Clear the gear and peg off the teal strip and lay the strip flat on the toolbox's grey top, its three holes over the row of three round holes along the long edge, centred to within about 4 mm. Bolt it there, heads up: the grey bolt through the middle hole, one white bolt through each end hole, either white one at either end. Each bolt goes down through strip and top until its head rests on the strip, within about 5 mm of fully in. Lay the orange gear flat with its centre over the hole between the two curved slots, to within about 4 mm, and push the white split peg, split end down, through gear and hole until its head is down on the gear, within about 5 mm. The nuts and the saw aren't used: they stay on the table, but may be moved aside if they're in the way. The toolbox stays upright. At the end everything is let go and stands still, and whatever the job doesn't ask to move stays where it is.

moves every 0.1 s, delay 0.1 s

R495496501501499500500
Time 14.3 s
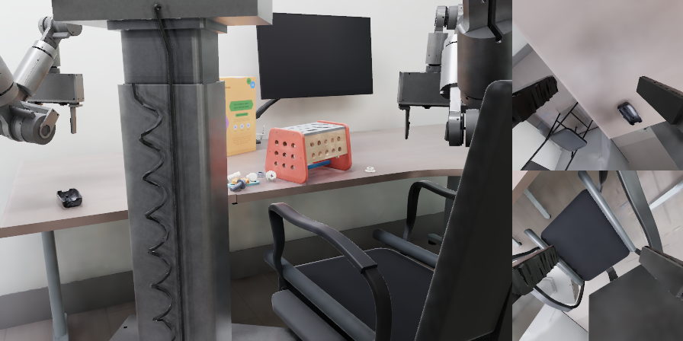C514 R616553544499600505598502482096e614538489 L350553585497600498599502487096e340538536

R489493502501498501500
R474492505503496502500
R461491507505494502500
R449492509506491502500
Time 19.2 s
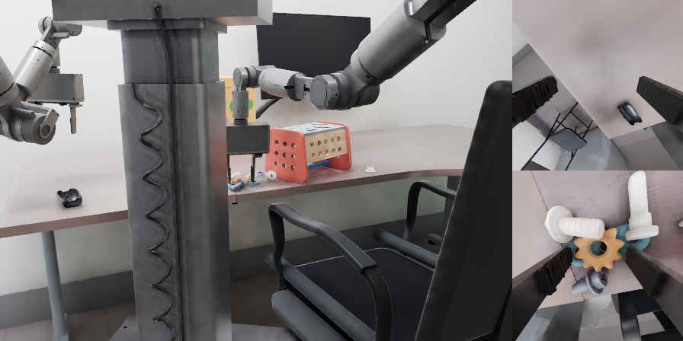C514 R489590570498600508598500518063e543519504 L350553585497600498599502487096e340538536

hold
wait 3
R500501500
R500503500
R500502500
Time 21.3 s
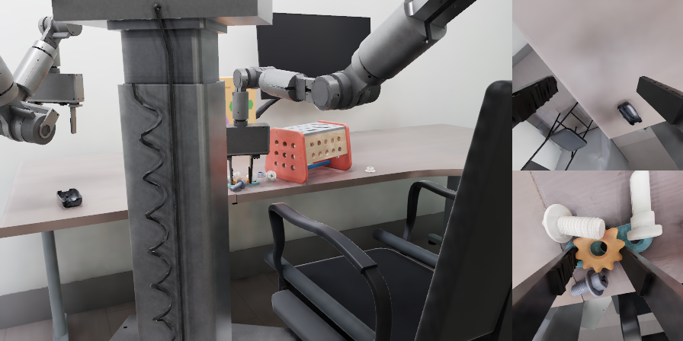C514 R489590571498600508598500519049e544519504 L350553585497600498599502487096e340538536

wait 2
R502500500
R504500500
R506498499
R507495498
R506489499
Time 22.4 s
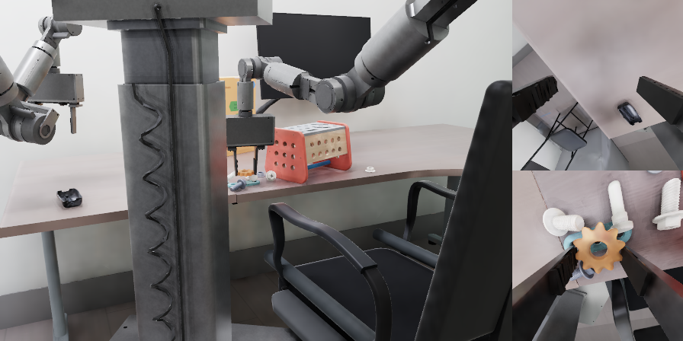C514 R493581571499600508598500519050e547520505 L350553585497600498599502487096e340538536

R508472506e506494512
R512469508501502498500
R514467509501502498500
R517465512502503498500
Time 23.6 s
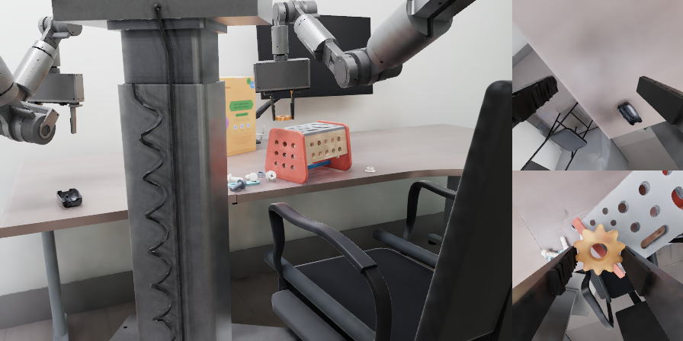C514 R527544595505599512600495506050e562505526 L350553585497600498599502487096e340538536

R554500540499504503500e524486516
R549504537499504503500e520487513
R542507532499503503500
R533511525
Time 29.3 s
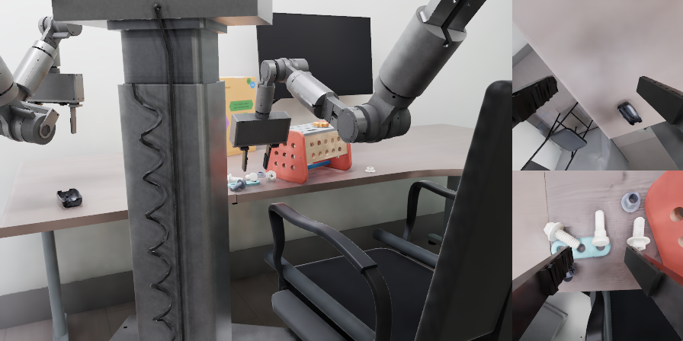C514 R500581574487594532592500538059e557535490 L350553585497600498599502487096e340538536

R500517506499497500491
R500516505499498500491
R499512505500499500491
R499508503500500500491
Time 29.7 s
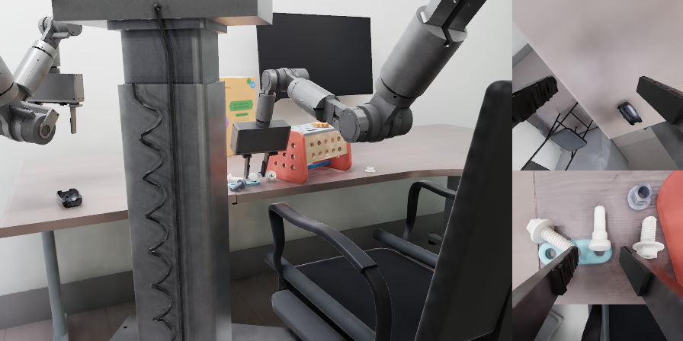C514 R499588577486594531591500541045e558535490 L350553585497600498599502487096e340538536

R500505502500500500493
R500503501
hold
hold
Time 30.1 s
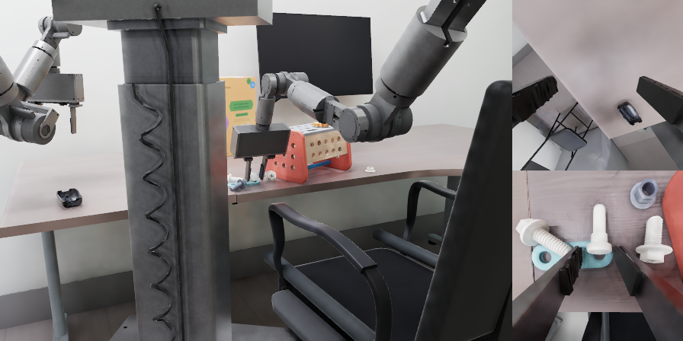C514 R499589577486594531591500541039e558535491 L350553584497600498599502487096e340538536

hold
R500500500500500500461
R500500500500500500461
R500500500500500500475
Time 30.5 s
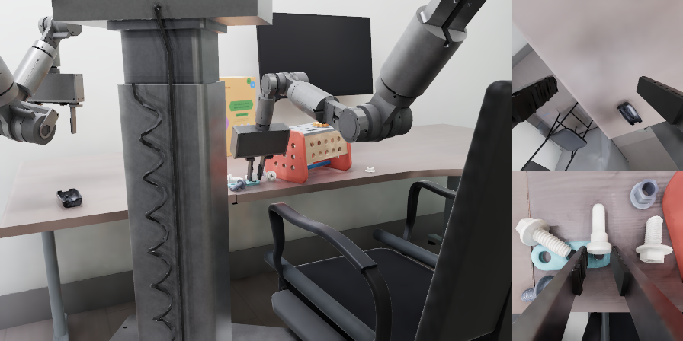C514 R499589577486594531591500541025e558535491 L350553584497600498599502487096e340538536

R500500500500500500475
R500500500500500500475
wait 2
R500491500
R500482500500502501490
R501468500501509504490
R501458500501515506490
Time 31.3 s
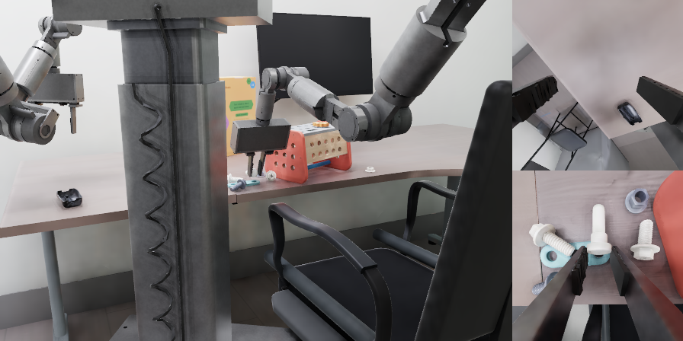C514 R500581577485593533594502535025e557534491 L350553584497600498599502487096e340538536

R502452501500521510490
R503448501500525514490
R506451503499527515490
R508454505498529516490
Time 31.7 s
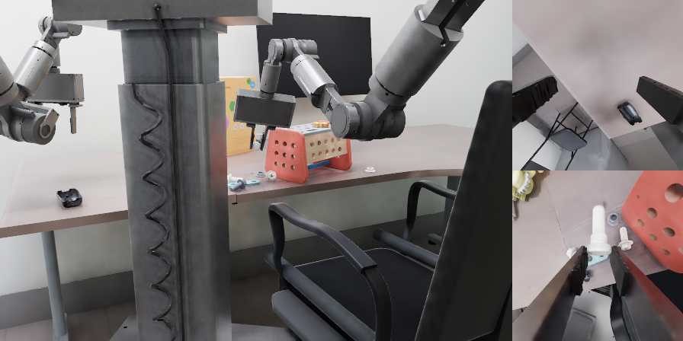C514 R502560578481591538598521499025e552532490 L350553584497600498599502487096e340538536

R512456509497529518490
R516459512496529520490e495491510
R521465517494529520490e500490515
R526470522492528520490
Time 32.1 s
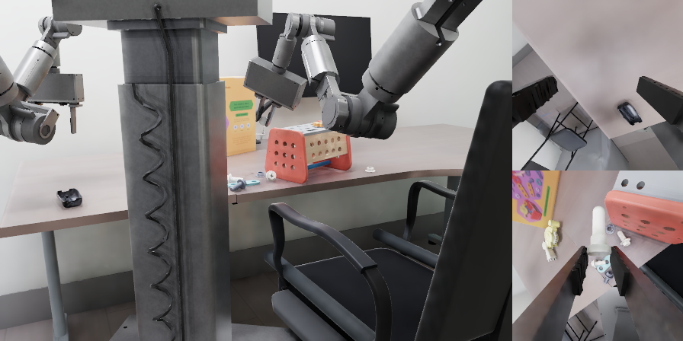C514 R509543583474587542578545456025e548528493 L350553584497600498599502487096e340538536

R528475525491527521490
R529479526490527522490
R531484528488527522490
R533488529487526521490e513486527
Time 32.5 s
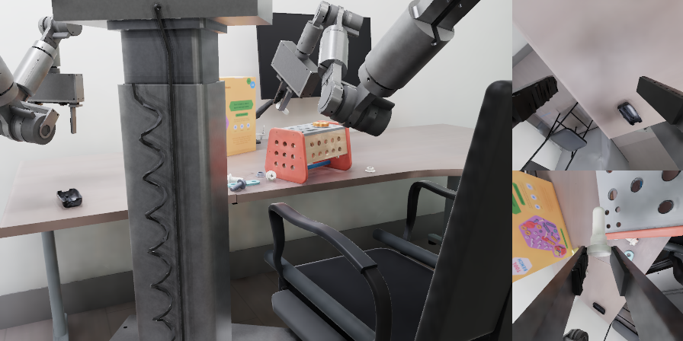C514 R522534594463583541535553423026e548522501 L350553584497600498599502487096e340538536

R534491530486525521490e518486529
R536494530485524521490
R535495530484524521490
R535496530483524521490
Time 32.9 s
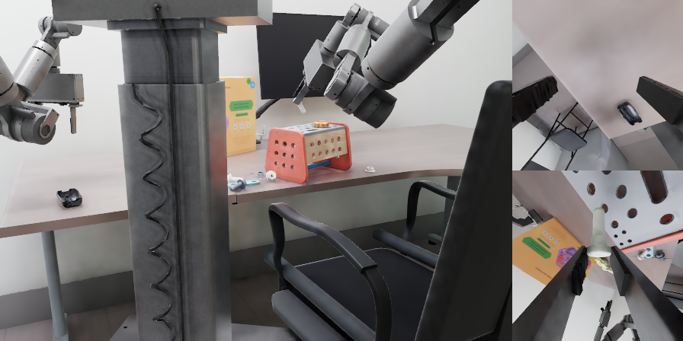C514 R536532607452579538487536408026e554515513 L350553584497600498599502487096e340538536

R531499527484521519490
R529502525485519516490
R523506520488515513490
R518509515491511510490
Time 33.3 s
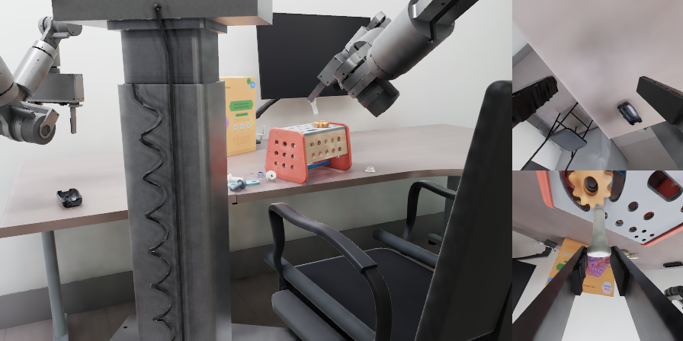C514 R548533617443574536455509411025e561508522 L350553584497600498599502487096e340538536

R511511509494506506490
R505511504497503503490
R502506501
hold
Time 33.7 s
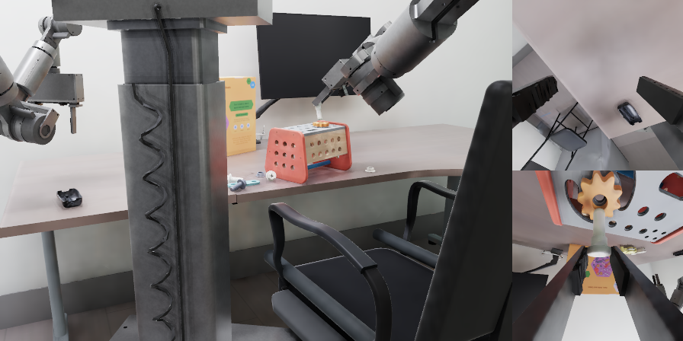C514 R551537620441573535450501414025e564506524 L350553584497600498599502487096e340538536

hold
hold
R500504499499500498490
R501508499498500497490
R501506499
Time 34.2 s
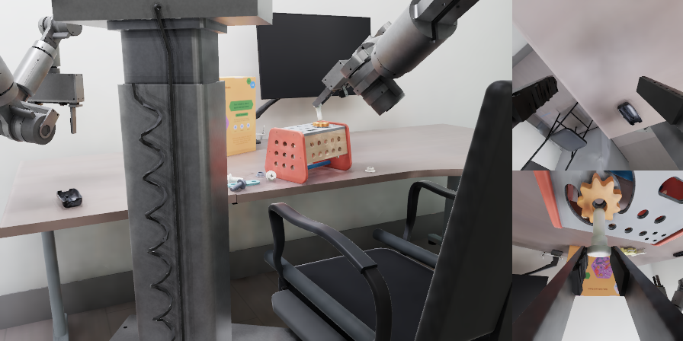C514 R551539620443575534450500414025e564507524 L350553584497600498599502487096e340538536

R501503499
R500503499
R500503500
R501503500
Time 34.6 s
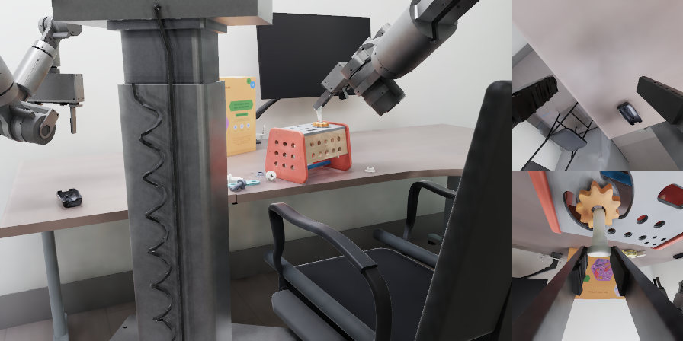C514 R552540619443575534450500414026e565507523 L350553584497600498599502487096e340538536

R501503499
R500503499
R500503500
R500503501e505505498
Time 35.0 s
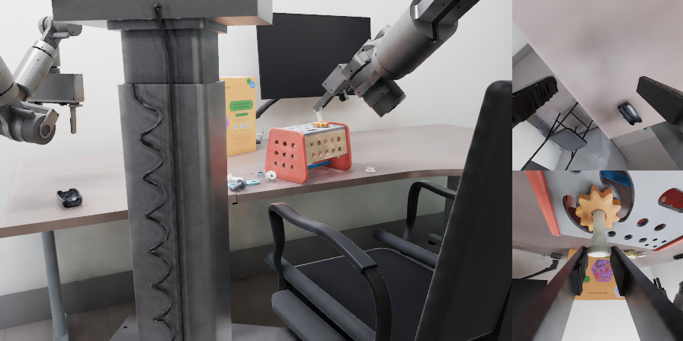C514 R552541619443575534450500414026e565508523 L350553584497600498599502487096e340538536

R499502500e505505498
R500502500
R500501500501500501490
R501501500502500503490
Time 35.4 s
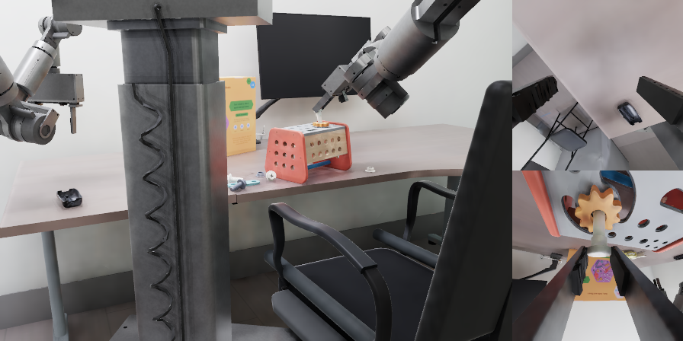C514 R552542619442574534450501414026e566509522 L350553584497600498599502487096e340538536

R502501499503500505490
R503502498504500506490
R503503498504500507490
R502502498502500504490
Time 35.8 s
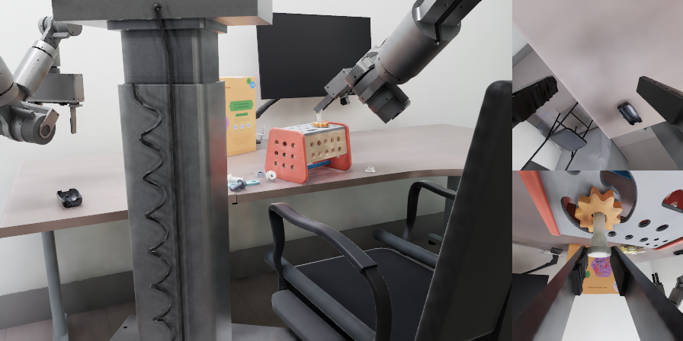C514 R552542619436567538450501414026e567512521 L350553584497600498599502487096e340538536

hold
hold
hold
R500502501500500501490
R500504501500500502490
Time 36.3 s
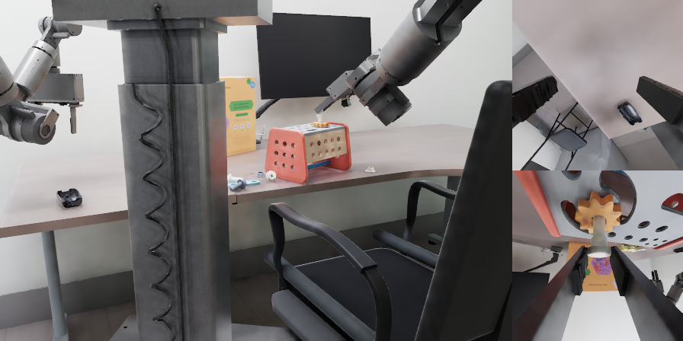C514 R553543619435566538450500414026e567513520 L350553584497600498599502487096e340538536

R501506500501500503490
R502507499502500503490
R502507499
R501507499
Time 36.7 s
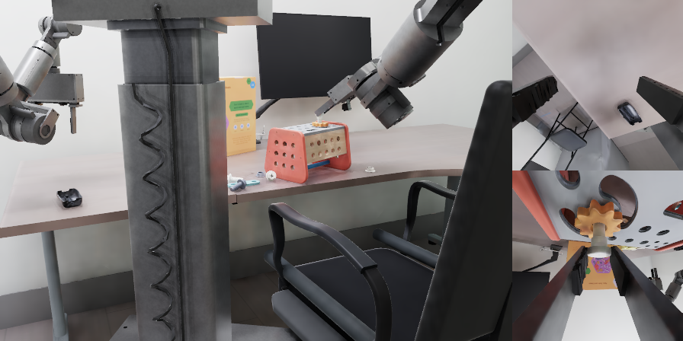C514 R553545619433563539450500414026e568514519 L350553584497600498599502487096e340538536

R500505500
R500504500
R500504500
R500504500
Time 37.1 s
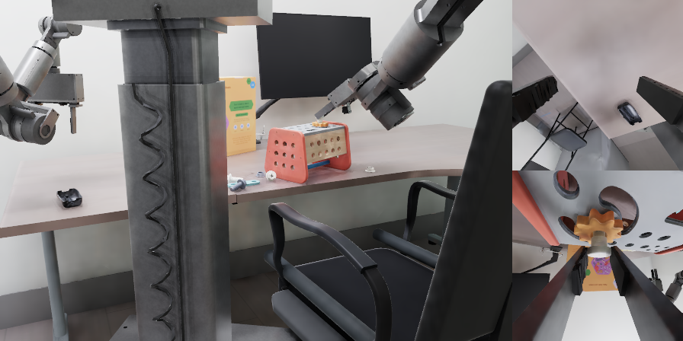C514 R553547619433563539450500414026e568515518 L350553584497600498599502487096e340538536

R501504499
R501504499501500502490
R500500500500500500490
R500500500500500500490
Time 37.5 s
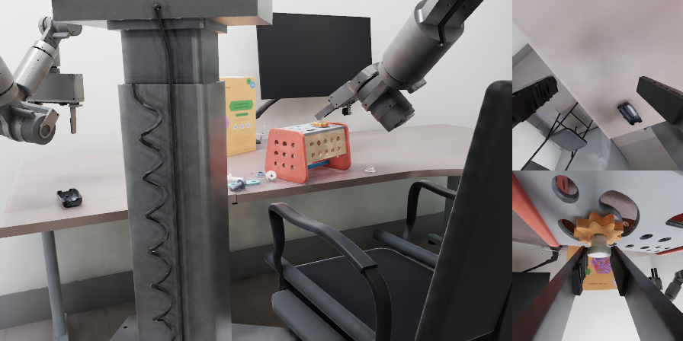C514 R553548619432562540450500414026e569515518 L350553584497600498599502487096e340538536

hold
hold
hold
hold
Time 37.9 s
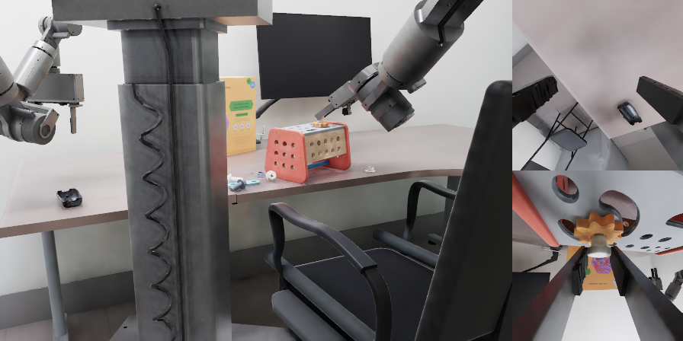C514 R553548619432561540450500414026e569515518 L350553584497600498599502487096e340538536

R500500500
R500498500
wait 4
R500500500499500498490
R499501501499500495490
R499501501500500496490
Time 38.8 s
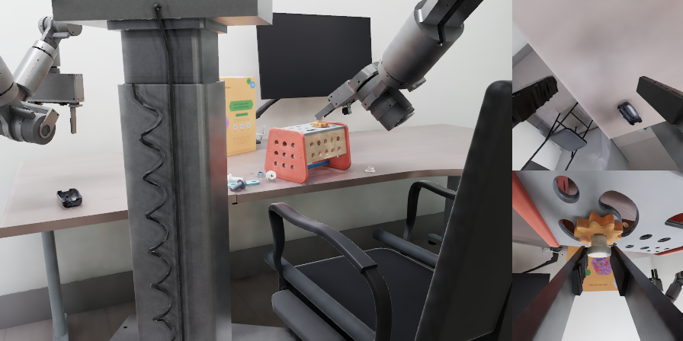C514 R553548619434564539450501414026e568515518 L350553584497600498599502487096e340538536

R499501500
R500503500500500501490
R501504500501500503490
R502504499501500503490
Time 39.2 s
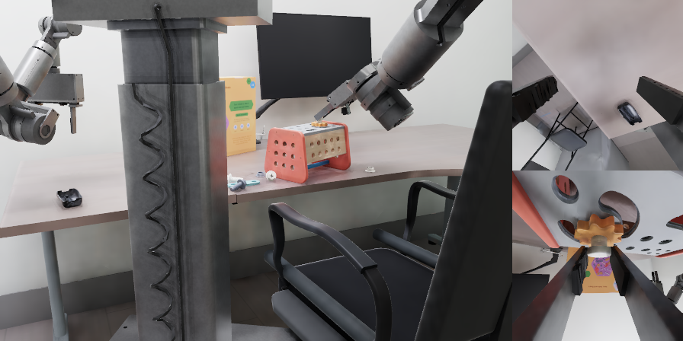C514 R553548619433562540450501414026e568515518 L350553584497600498599502487096e340538536

R502503499501500503490
R501502500
R501502500501500502490
hold
